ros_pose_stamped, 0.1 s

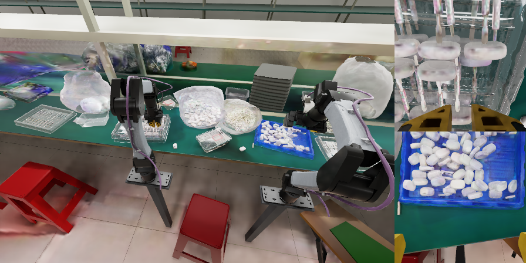R 238 -347 208, 47 -7 -88, -14 -99 0, 92. L 285 363 76, -2 0 -100, 20 -98 0, 12. Camera -344 25 692, 70 11 -70, 15 -99 0
right_pose: {position: {x: 0.2380, y: -0.3465, z: 0.2076}, orientation: {x: 0.966, y: -0.070, z: 0.247, w: 0.018}}
right_gripper: {position: 0.0920}
left_pose: {position: {x: 0.2846, y: 0.3632, z: 0.0760}, orientation: {x: 0.995, y: 0.098, z: -0.008, w: 0.000}}
left_gripper: {position: 0.0117}

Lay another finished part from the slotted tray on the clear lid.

right_pose: {position: {x: 0.2379, y: -0.3465, z: 0.2076}, orientation: {x: 0.967, y: -0.070, z: 0.246, w: 0.019}}
right_gripper: {position: 0.0925}
left_pose: {position: {x: 0.2842, y: 0.3646, z: 0.0765}, orientation: {x: 0.995, y: 0.095, z: -0.006, w: 0.004}}
left_gripper: {position: 0.0108}
